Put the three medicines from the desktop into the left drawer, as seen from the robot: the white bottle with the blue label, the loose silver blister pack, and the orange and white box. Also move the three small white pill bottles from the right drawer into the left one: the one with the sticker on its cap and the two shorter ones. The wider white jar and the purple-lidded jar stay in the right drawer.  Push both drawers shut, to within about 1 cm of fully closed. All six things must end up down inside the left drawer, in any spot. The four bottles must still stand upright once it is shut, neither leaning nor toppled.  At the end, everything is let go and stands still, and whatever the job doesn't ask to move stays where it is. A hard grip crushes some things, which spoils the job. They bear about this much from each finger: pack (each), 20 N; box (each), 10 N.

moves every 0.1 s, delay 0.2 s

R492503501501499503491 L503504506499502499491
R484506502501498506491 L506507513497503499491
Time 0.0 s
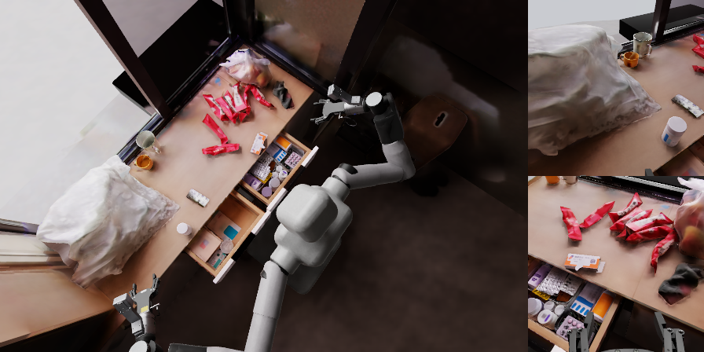C573 R553783411421559517522501597071e644792350 L389785240467560573591499541071e489761178

R471511502501496511494 L511514526495506498493
R461515503502495515500e494517497 L514518534493508497500
R449520503502493519500e492519498 L519524544491511497500
R444526504502492520500 L522526551490513497500
R440525503501491522500 L524529555489514497500
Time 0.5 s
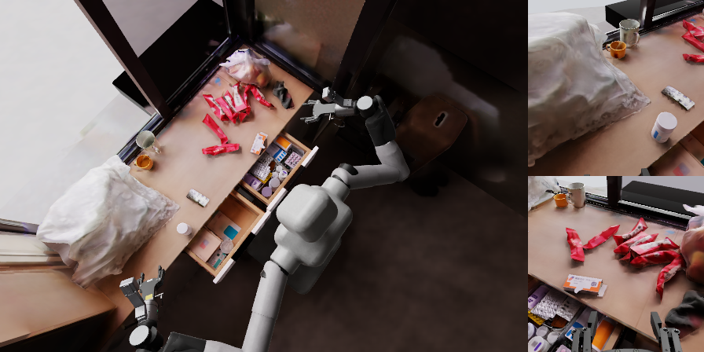C573 R539788414411543515516500599063e641800351 L393791250476567570594499533062e486761179

R440525504500492521500 L524529555489514498500
R439525504500492518500 L524528554490514498500
R438524503500491516500 L524527554490514498500
R437522502500490511500 L522523548491512499500
R436520501499491506500 L520519542493510499500
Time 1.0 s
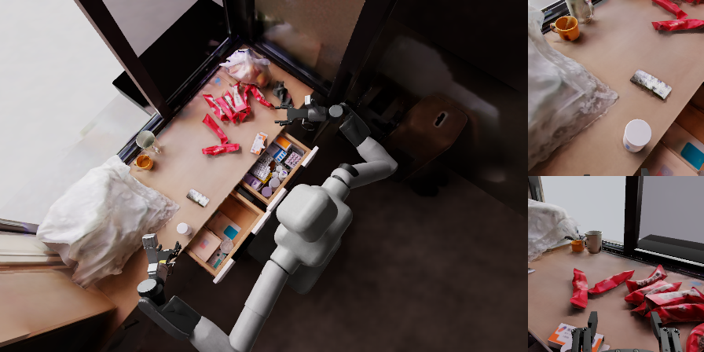C573 R510800416400508503503500600063e632808360 L404805276493581559599500511062e472766186

R436513498501490496500 L514513529495507499500
R436509495502490488500 L510509521497506500500
R447498494506491480500 L504503510499503500500
R456493492509492474500 L503501504
R469486492512492474500
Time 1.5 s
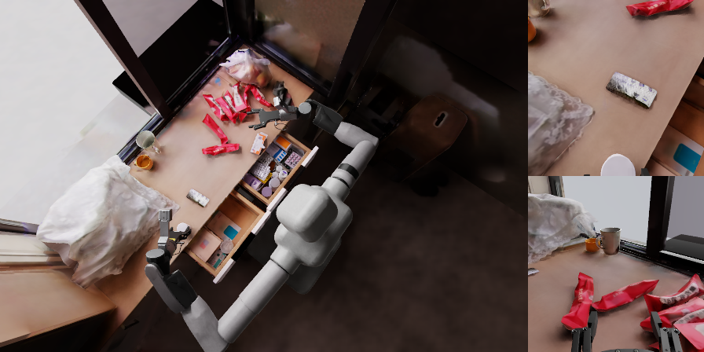C573 R479812415402515486486502599063e614805384 L411813291501586550600500498062e460772195

R476485490512492475500
R484486489513492475500
R489488488514492475500
R498492488515492476500
R503494487515492476500
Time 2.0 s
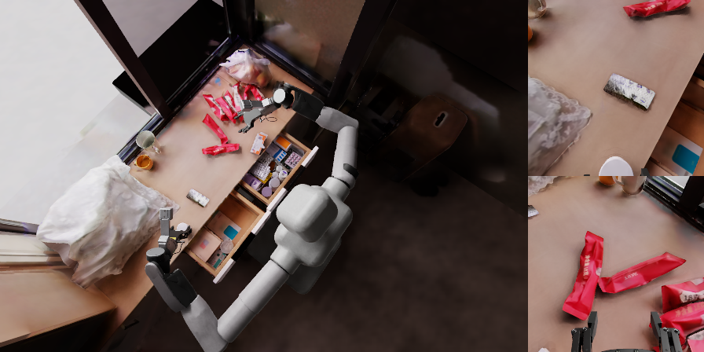C573 R468813410426565482471495596063e591795399 L411813291501586550600500497062e459773195

R511498488516492475500
R515499488517492475500
R519502489517492475500e478432501
R522503490518491475500
R529505495519486477500
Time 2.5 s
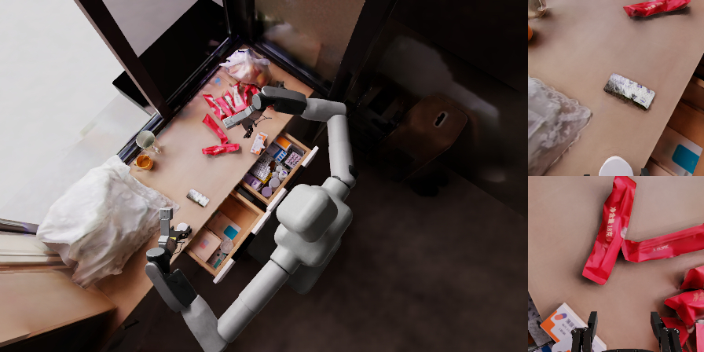C573 R474816403466594495453489588063e574774405 L411813291501586550600500497062e459773195

R531507495516480480500
R529513497506475488500
R526517499498471494500
R523518502491474498500
R518517502488477499500
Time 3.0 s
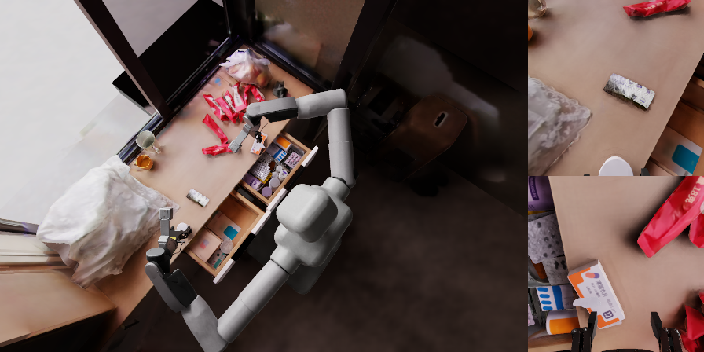C573 R487822399496599510422491562063e569749402 L411813291502586550600500497062e459773195

R512512503490484499500
R509509503492490499500
R505504502496495499500
R502501503e500495499
hold
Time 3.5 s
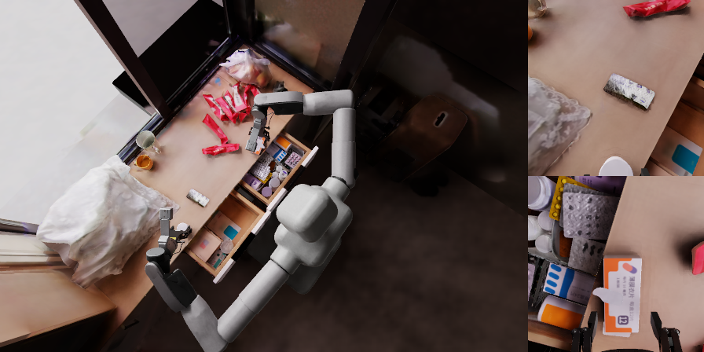C573 R494828399497600492406500534063e576751403 L411813291502586550600500497062e459773195

hold
hold
hold
R500506501
R500511501
R502517501
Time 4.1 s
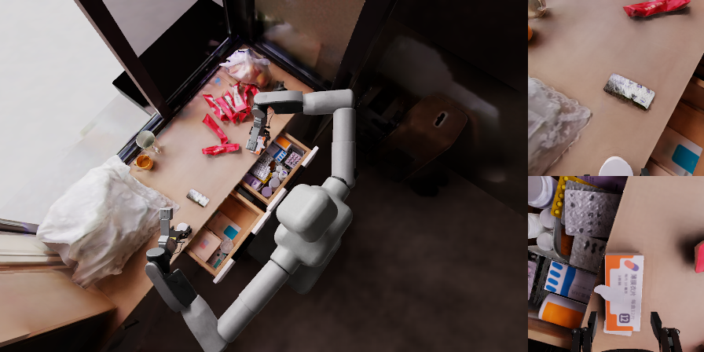C573 R494828399497600492406500534063e575750402 L411813291502586550600500497062e459773195

R502519500e496494498
R502517499500499500495e495491497
R502512501501499499495
R501506500500500499494
R501503500500500500494
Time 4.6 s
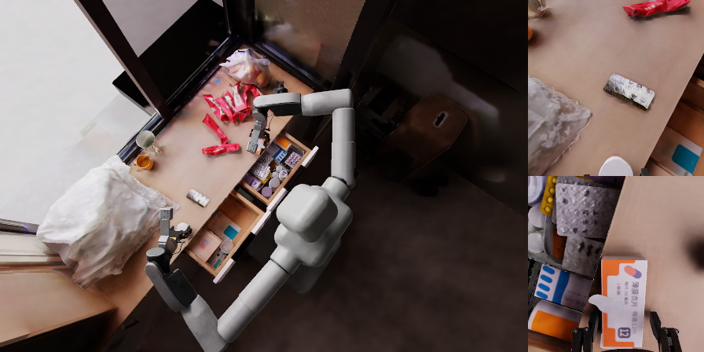C573 R494836400497600492406500534060e574749402 L411813291502586550600500497062e459773195

R501501500500500500494
R501501500500500500494
R501501500500500500494
R501501500500500500494
R501501500500500500494
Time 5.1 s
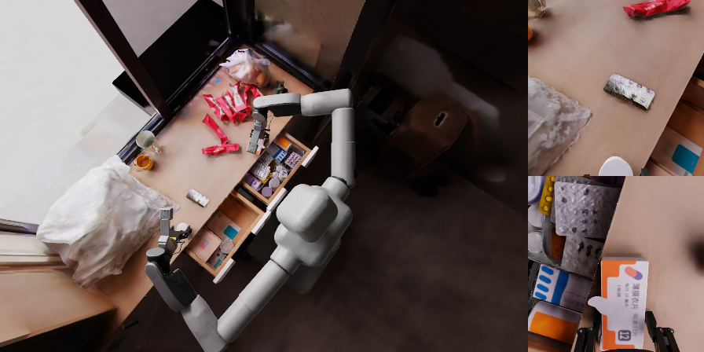C573 R494837400497600492406500534051e574749402 L411813291502586550600500497062e459773195

R501501500500500500495
hold
hold
R501493498500500500495 L500506501
R501486497500500500507 L500511502
R496476485499501500500 L500516501
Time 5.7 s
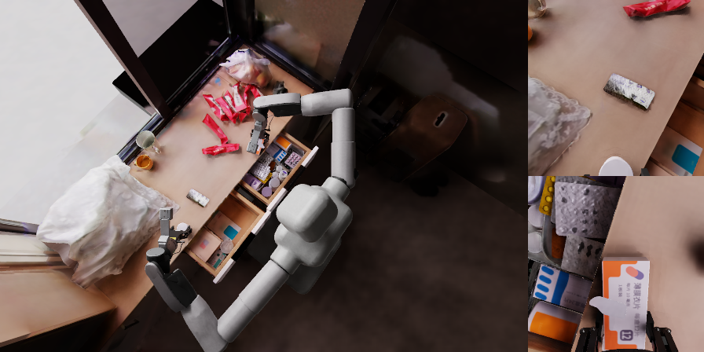C573 R495836400497600492406500534046e574749402 L411813292502586551600500497062e459773195

R491471474499502500500e494481493 L501518500
R483482457499503501500e485482492 L501516499
R478494447500504501500 L500514498
R478502439499504501500 L499508499499500501495
R477503437498504501500 L500504499499500500495
